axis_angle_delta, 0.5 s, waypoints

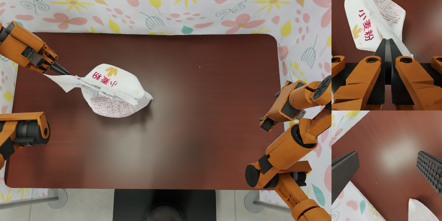R 383 -282 274, 15 -7 -99, -83 53 -17, 71. L 488 309 245, -15 -49 -86, -73 64 -24, 0. Camera 180 2 1048, 24 1 -97, 2 -100 0

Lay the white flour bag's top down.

right rotation: -0.06 -0.86 0.51 0.7; gripper: 7.2
left position: -3.0 0.8 -0.8; rotation: 0.01 0.96 0.28 3.5
